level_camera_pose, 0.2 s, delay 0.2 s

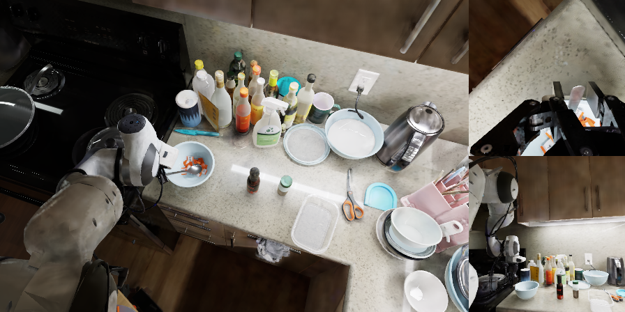R -257 975 411, 0 100 0, -49 0 87, 31. Camera 1011, 0 89 45, 100 0 0
R436744353500600500451500587031

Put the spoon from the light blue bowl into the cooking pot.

R436741353500600500451500587000
